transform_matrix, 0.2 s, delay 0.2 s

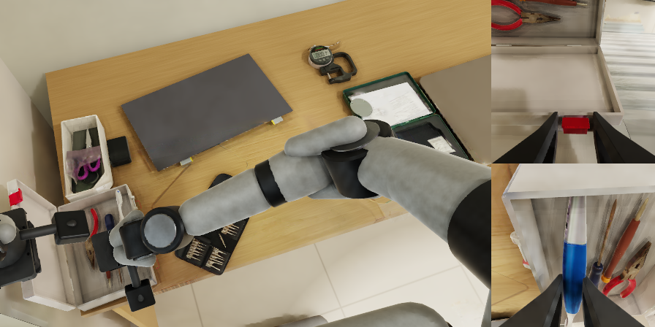R 324 227 46, 32 14 -94, -12 99 10, 16. L 274 353 194, -1 11 -99, -99 -12 -1, 30. Camera 27 74 851, 45 -12 -88, -25 -97 0
right matrix: -0.939 -0.115 0.325 0.324 -0.074 0.988 0.136 0.227 -0.336 0.103 -0.936 0.046; gripper: 0.016
left matrix: 0.118 -0.993 -0.007 0.274 -0.987 -0.118 0.105 0.353 -0.105 -0.005 -0.994 0.194; gripper: 0.030

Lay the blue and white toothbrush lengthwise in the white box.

right matrix: -0.968 -0.113 0.225 0.324 -0.085 0.988 0.132 0.230 -0.237 0.109 -0.965 0.028; gripper: 0.000
left matrix: 0.118 -0.993 -0.008 0.274 -0.987 -0.119 0.105 0.353 -0.105 -0.004 -0.994 0.194; gripper: 0.024
